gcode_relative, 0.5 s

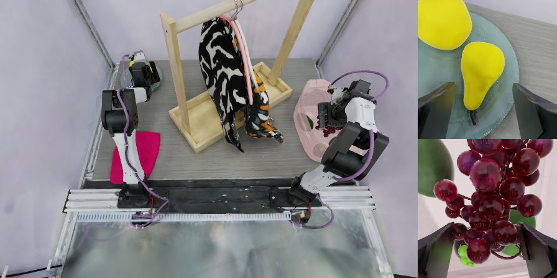R 277 -470 102, 36 -12 -92, -5 -99 11, 72. L 604 342 78, 93 15 -33, 20 -97 12, 64. Camera -193 33 902, 46 1 -89, 0 -100 -1

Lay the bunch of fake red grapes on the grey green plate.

T1 G91 G1 X-17.1 Y29.6 Z43.9 A-0.1 B-2.1 C-1.1 S30.9
T2 G91 G1 X-40.3 Y-9.3 Z23.6 A-1.9 B2.7 C-3.5 S64.4
